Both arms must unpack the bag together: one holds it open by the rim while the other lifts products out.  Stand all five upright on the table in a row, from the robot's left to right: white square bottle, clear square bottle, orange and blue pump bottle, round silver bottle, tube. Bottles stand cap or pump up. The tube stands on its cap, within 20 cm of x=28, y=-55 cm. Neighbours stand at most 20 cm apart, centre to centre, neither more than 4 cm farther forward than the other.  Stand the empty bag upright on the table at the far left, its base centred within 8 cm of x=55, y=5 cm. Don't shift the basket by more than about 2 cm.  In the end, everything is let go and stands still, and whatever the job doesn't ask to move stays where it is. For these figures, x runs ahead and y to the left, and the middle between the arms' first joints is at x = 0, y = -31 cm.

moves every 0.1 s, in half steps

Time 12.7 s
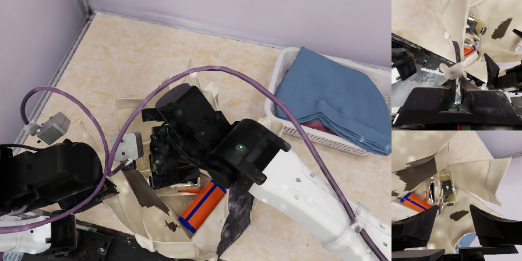C562 R484644315444576534486451586086 L462636291524587542581458540007

R478628567473470507500 L498494509
R497596563474482519500 L496496509
R499564546479488524500 L496496507
R497554530484490525500 L495498505
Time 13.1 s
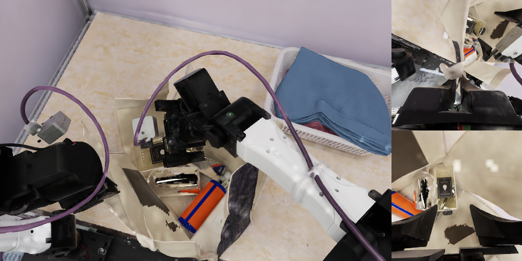C562 R487660327440577523485461591086 L462636291524587543581458540007

R491544515486492520500 L497498505
R488536503487492514500 L497500505
R485522498490492509500 L499500504
R486514495491494506500
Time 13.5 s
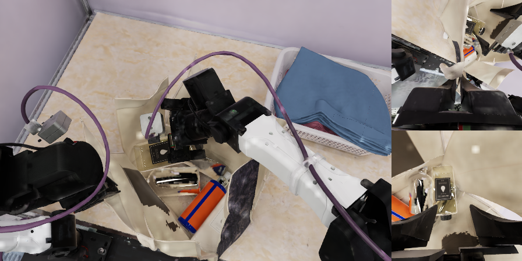C562 R486664329435574519486463592086 L463635291524587543581457540007

R490508494493494504500
R494506493495496503500
R495506495495496503500
R495506495496496501500
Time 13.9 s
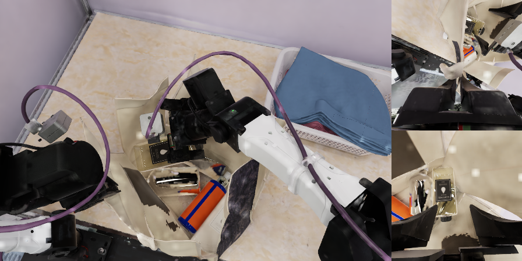C562 R486664329434573518485464592086 L463635291525587543581457539007

R497508495
R499506496
R499502496
hold
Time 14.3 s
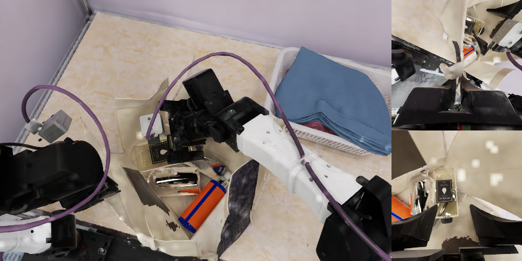C562 R485666329433573516484465592086 L463635291525587543582457539007

hold
hold
hold
hold
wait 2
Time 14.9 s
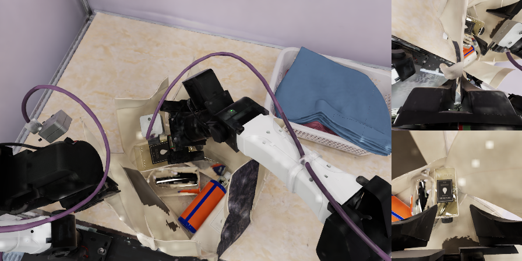C562 R485666328434573516484465592086 L463635291525587543582457539007

hold
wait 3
R501506496498498500500
R504512491498496499500
R505528480495492495500
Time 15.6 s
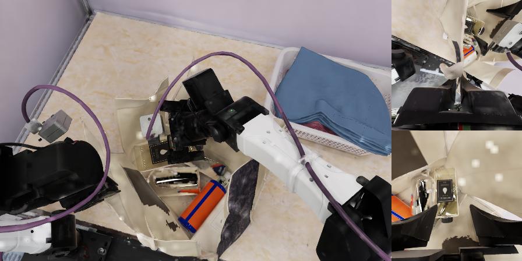C562 R485666328434573516483465592086 L463635291525587543582457539007

R507544469490488492500
R507560469490488492500
R510576473488490493500
R510584481488494493500
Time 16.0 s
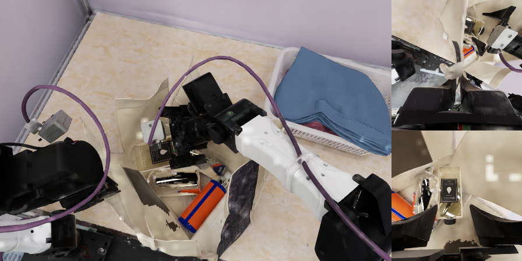C562 R486670326435575511479468592086 L463635291525587543582457539007

R504578493493496496500
R498556499
R496542501
R498528500
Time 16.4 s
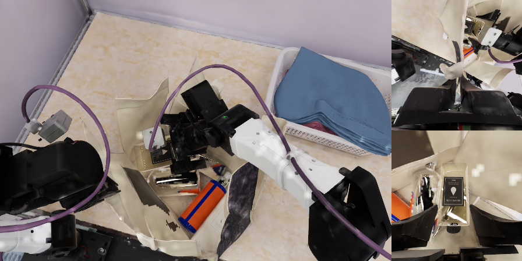C562 R486677325436576509477471593086 L463635291525587543582457539007

R498524499
R501524496
R503524495
R502524493
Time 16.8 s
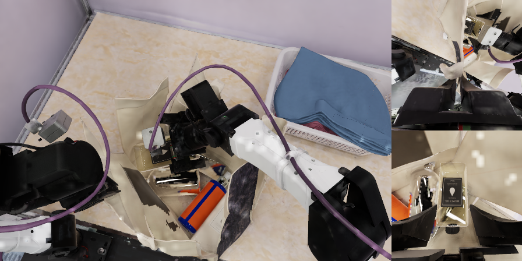C562 R486677326435576509477470592086 L463635291525587543582457539007

R502524493
R503520495
R501512498
R500504500
